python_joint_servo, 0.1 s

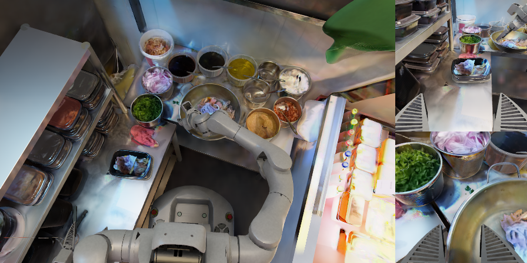R joints 11 -28 -75 -90 94 -52 -36, 602 52 119, 44 32 -84, 60 -80 1, 62. L joints 170 -13 -36 -135 -40 -34 -44, 39 386 278, 82 -7 -57, -9 -100 0, 119. Camera 53 -45 1407, 34 2 -94, 5 -100 0
right.servo_j([0.194, -0.489, -1.307, -1.569, 1.632, -0.911, -0.627])
right.gripper.move(0.062)
left.servo_j([2.970, -0.228, -0.631, -2.350, -0.702, -0.588, -0.775])
left.gripper.move(0.119)

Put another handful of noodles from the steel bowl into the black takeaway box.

right.servo_j([0.168, -0.500, -1.264, -1.510, 1.604, -0.898, -0.613])
right.gripper.move(0.063)
